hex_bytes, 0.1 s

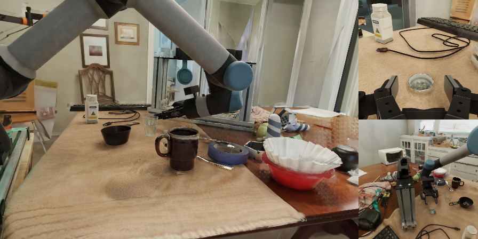R -57 194 847, -88 31 36, 38 0 93, 58. Camera 245, 1 24 97, 100 -5 0

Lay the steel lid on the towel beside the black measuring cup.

7E67F9859800800800513
